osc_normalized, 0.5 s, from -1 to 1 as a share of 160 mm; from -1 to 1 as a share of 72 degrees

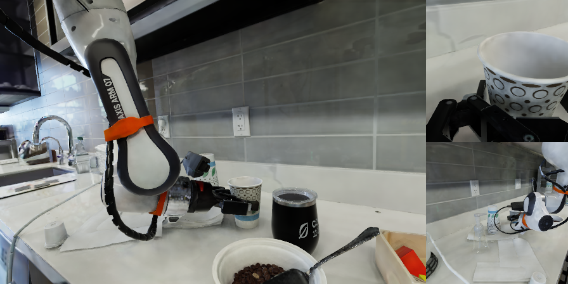R 561 0 61, 88 -41 -25, -43 -91 1, 78. Camera 130 -317 268, 70 71 -9, 71 -71 -6

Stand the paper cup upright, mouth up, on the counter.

[-0.002, -0.002, 0.001, 0.000, 0.000, 0.000, -0.86]
